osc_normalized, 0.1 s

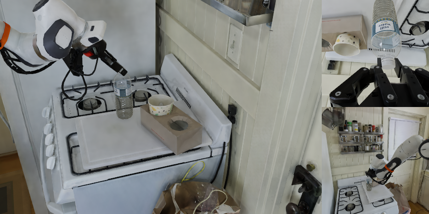R 720 48 243, 65 -10 -76, 15 99 0, 28. Camera 202 -880 779, 50 67 -55, 81 -59 1

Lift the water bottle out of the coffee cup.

[0.000, 0.000, -0.021, 0.000, 0.000, 0.000, 0.89]
